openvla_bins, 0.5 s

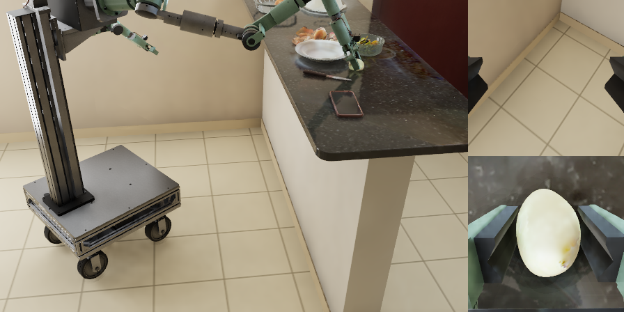R 473 -352 1973, 47 82 32, -35 51 -79, 41. L -474 -609 3009, 54 32 78, 69 37 -63, 75. Base. Head -48 26. Camera 789, 0 -84 -54

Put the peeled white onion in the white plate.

116 78 115 129 125 124 0 128 128 128 128 128 128 255 128 128 128 128 128
